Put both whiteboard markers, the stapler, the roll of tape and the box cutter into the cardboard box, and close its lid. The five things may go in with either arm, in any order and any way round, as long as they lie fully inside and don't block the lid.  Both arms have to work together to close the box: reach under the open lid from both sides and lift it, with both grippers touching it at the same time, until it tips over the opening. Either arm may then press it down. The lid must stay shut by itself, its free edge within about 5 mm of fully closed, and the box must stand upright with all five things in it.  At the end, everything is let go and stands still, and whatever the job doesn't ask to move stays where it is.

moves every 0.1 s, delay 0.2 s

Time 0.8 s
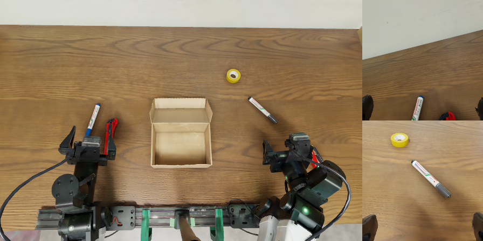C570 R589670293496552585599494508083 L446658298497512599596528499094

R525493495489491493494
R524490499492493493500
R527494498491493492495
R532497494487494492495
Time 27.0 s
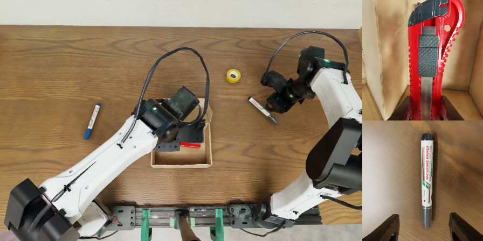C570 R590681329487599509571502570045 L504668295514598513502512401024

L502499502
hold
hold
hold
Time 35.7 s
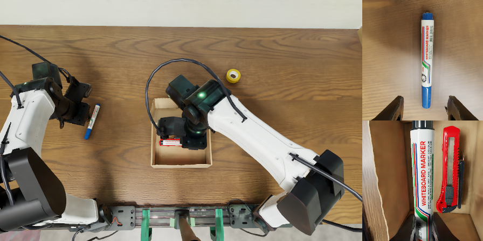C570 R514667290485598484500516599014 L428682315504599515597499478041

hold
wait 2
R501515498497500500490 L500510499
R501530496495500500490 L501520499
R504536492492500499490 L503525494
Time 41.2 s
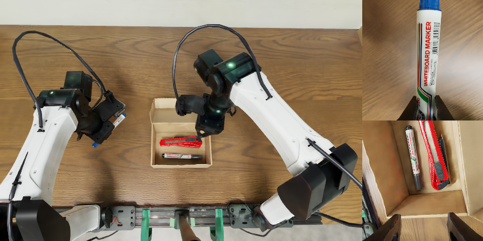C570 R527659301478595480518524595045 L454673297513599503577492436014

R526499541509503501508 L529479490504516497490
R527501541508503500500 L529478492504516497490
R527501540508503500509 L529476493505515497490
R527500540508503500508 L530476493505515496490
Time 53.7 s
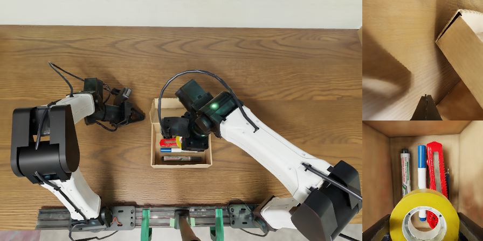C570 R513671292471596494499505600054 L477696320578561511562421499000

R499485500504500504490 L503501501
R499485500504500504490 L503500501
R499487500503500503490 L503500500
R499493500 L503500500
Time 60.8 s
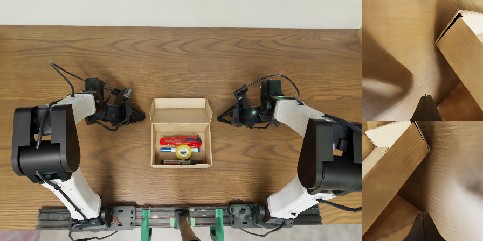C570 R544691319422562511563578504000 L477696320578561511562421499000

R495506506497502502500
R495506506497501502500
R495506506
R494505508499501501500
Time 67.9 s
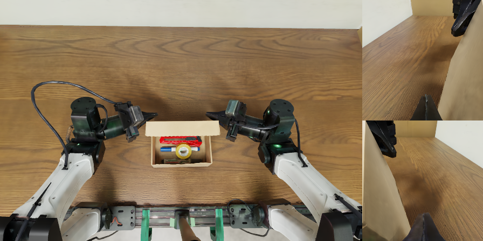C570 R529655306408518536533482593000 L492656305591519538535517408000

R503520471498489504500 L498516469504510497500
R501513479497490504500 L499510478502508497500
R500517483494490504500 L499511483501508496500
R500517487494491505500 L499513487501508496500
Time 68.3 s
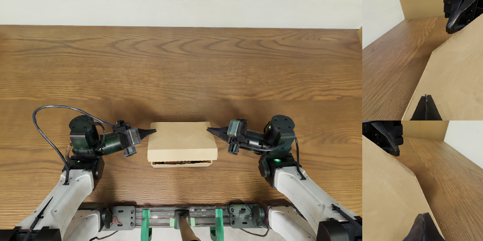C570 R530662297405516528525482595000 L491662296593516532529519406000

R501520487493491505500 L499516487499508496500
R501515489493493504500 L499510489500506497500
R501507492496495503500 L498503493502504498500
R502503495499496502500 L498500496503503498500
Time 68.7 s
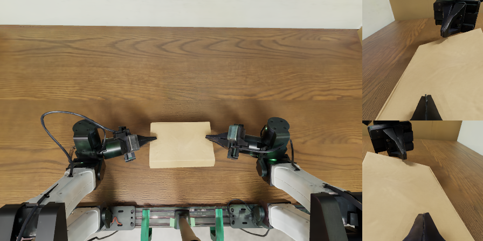C570 R529668294403514520518490598000 L491668293596514526524516404000

R502506497498497502500 L498503497502503498500
R502509498498497502500 L498506497501503498500
R502510498497497502500 L498506496501503498500
R502509498497497502500 L498504497502503498500
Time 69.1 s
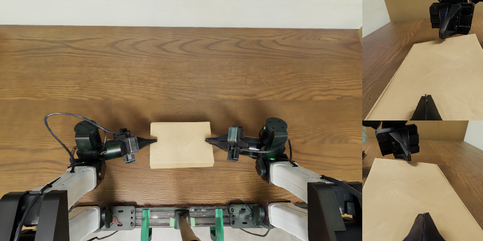C570 R529669293402513516515491598000 L491670292596513523521515403000

R502507498499497502500 L498504498502502498500
R502507500500498502500 L498505498502502499500
R502506500 L498506498
R502507501 L498505499
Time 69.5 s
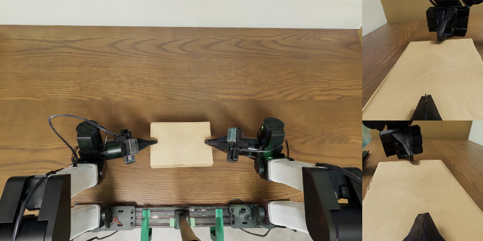C570 R529671292401511513512492599000 L491672292597511521519517403000

R502507501496501500500 L498505500
R502507501496501500500 L498505500
R502507501496502500500 L498505500
R502507502495502499500 L498505501
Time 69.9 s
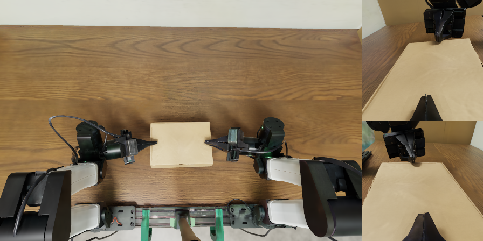C570 R529671292401509511510491599000 L491672291598510520518518403000

R502507502494502499500 L498505501
R502506502496502499500 L498505501
R502505501498502499500 L498505501
R502506502498503499500 L498505501
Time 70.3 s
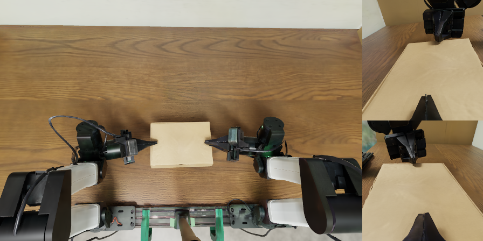C570 R529671292401509510510492599000 L491672291598510519517518403000

R502499502498503499500 L498498501
R502492501497502499500 L498491501
R503478501498502499514 L497477501499499500514
R503464503502501499509 L495463505503499501509
R507449508509501500540 L492448509509499501540
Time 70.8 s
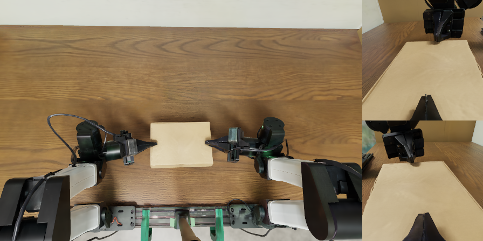C570 R530672290401511511512503599004 L491672289598512519518507402003

R510440511513500500540 L488440512515499501540
R508455509514499500540 L490455510516500501540
R504468507518498501524 L494469509519501500523
R501481504514498502512 L497481506516501500512
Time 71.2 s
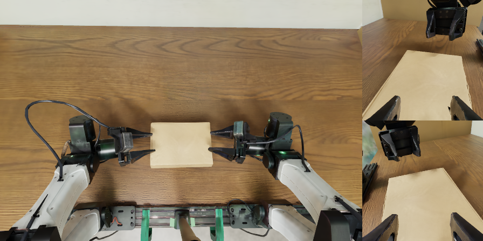C570 R532660292402514513514507599058 L489660290597514520520502402057

R501484502509498502500 L497485504510501499500
R500486500506498502500 L498487502507501499500
R500487500506498502500 L498486502507501499500
R500487501506498502500 L498487503506501499500
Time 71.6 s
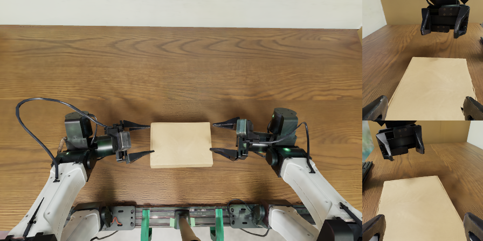C570 R532658292402513514514500599070 L489658291597513520519510402069

R500490502504499502500 L499490502504500499500
R501493502 L499495501
R500497500
L500502499497500500500
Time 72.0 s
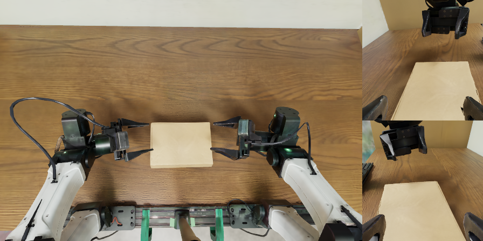C570 R532655293401510513512493599070 L488654292597511520518519403069

L500503499
hold
L500500502
L500500502
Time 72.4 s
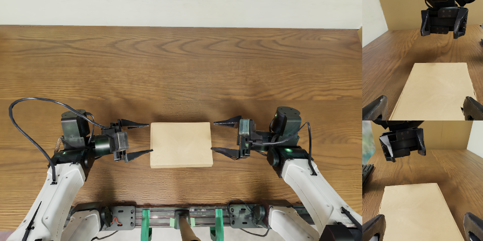C570 R532655293401510513512495599070 L488655291597511520518515403069

hold
hold
hold
hold
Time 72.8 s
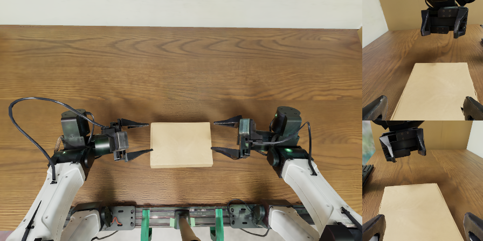C570 R532654293401510513512495599070 L488655291597511520518516403069

hold
hold
hold
hold
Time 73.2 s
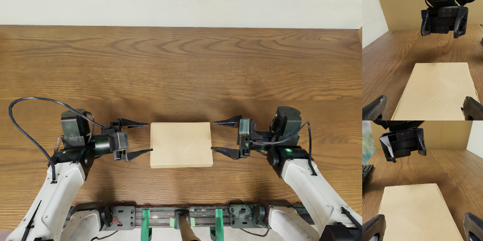C570 R532654293401510513512495599070 L488655291597511520518516403069

hold
hold
hold
hold
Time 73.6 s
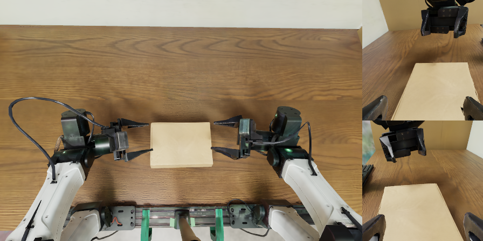C570 R532654293401510513512495599070 L488655291597511520518516403069

hold
hold
hold
hold
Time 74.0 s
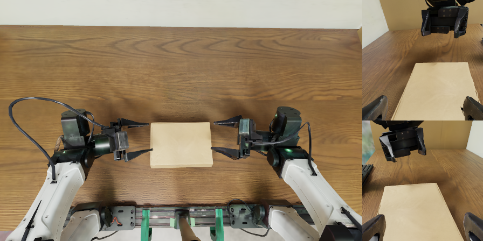C570 R532655293401510513513495599070 L488655291597511520518516403069

done
